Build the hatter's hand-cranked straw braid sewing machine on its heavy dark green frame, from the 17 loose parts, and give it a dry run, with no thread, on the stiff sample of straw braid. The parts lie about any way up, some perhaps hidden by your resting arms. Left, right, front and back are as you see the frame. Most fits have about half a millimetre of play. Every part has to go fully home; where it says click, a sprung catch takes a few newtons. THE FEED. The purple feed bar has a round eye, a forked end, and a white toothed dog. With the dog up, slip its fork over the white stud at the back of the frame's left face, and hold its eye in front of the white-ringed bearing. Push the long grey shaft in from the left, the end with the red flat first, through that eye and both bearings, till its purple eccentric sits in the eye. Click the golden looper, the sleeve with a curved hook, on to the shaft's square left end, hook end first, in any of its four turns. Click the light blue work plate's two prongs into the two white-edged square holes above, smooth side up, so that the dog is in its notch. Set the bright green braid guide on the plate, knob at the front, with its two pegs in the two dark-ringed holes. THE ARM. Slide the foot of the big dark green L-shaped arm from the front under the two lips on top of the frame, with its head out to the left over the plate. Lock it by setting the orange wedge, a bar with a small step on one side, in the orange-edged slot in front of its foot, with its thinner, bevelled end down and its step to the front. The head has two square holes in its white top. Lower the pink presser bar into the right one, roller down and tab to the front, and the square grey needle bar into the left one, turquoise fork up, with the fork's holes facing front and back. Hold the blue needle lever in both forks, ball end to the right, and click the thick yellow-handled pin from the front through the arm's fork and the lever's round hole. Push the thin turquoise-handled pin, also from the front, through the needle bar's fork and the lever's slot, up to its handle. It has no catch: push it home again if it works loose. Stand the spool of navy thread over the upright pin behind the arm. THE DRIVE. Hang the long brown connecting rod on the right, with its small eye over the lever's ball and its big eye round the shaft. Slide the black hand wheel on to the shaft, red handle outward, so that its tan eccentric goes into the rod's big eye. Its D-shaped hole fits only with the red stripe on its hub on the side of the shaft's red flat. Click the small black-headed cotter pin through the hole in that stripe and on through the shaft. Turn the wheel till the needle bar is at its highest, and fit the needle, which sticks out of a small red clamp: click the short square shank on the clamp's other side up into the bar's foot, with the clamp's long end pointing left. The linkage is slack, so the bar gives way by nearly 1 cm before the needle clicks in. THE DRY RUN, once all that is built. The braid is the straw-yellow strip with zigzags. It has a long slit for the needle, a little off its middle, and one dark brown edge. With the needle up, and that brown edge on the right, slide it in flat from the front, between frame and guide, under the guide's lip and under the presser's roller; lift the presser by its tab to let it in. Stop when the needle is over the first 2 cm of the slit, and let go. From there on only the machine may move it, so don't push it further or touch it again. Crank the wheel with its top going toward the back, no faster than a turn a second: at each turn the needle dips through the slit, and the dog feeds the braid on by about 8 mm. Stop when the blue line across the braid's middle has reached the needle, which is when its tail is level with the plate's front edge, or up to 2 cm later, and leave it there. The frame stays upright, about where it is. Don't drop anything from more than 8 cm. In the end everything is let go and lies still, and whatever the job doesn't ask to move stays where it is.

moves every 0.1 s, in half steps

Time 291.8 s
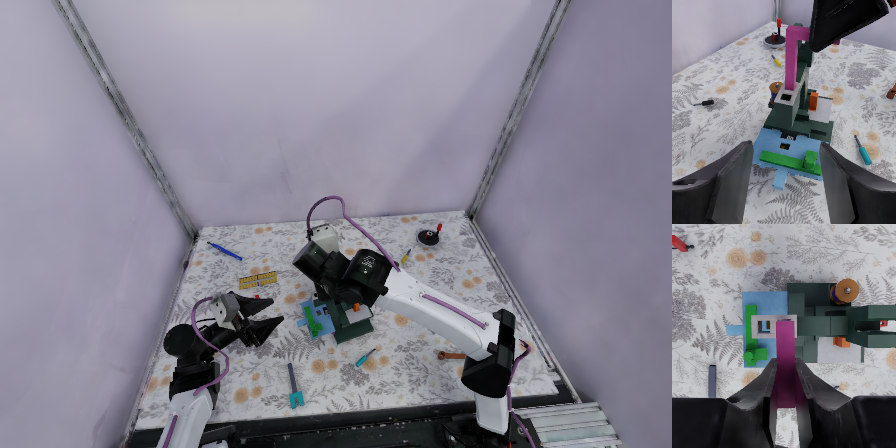C545 R492654350475570567593499535012 L463658337581493558558499419051

R498518500
R498518502
R498520502
R498516502
R498516502
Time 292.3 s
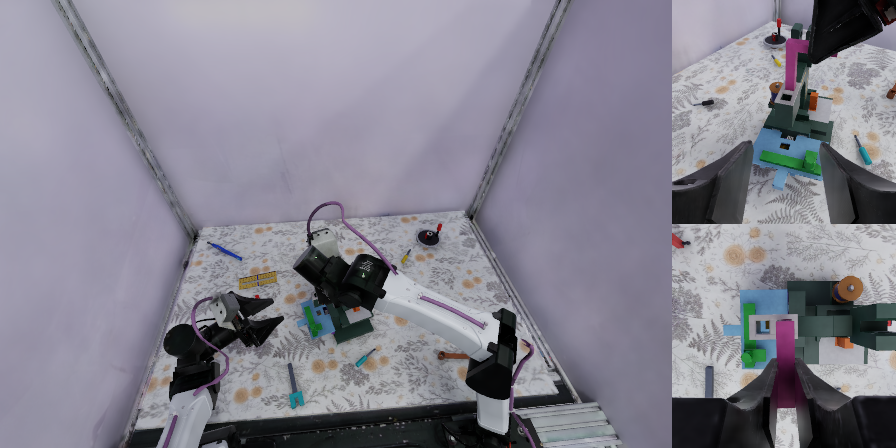C545 R492657350476570567593499536012 L463658337581493558558499419051

R498516502
R498516500
R498516502
R498518502
R498516502
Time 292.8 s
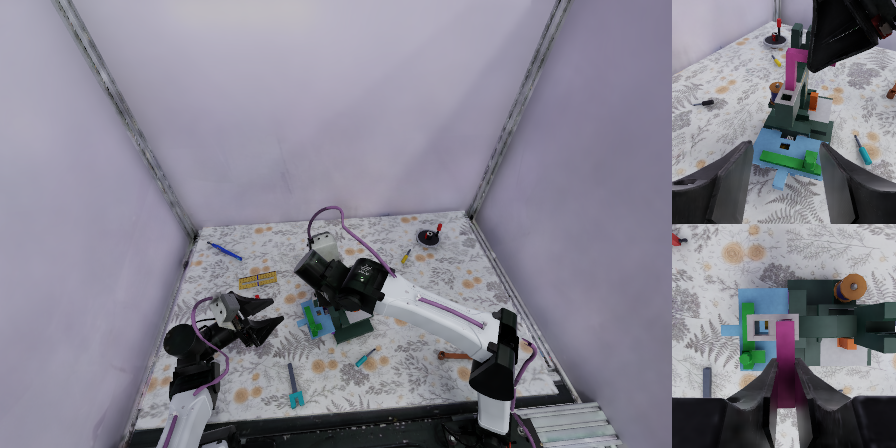C545 R492660350476570567593499536012 L463658337581493558558499419051

R498516502
R498518502
R498516502
R498516502
R498516502
